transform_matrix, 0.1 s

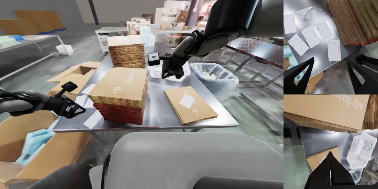R 396 -47 277, 33 23 -91, 94 0 34, 0. L 308 402 145, 44 -21 -87, -48 -87 -3, 88. Base. Camera 63 61 499, 69 0 -72, 0 -100 0
right matrix: -0.083 0.940 0.332 0.396 0.973 0.004 0.231 -0.047 0.215 0.342 -0.915 0.277; gripper: 0.000
left matrix: 0.755 -0.483 0.443 0.308 -0.435 -0.875 -0.213 0.402 0.491 -0.031 -0.871 0.145; gripper: 0.088
base: 0.000 0.000 0.000

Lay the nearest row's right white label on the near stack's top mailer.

right matrix: -0.062 0.938 0.341 0.390 0.975 -0.016 0.222 -0.029 0.214 0.346 -0.913 0.284
left matrix: 0.782 -0.421 0.460 0.300 -0.371 -0.907 -0.200 0.400 0.502 -0.014 -0.865 0.097; gripper: 0.089
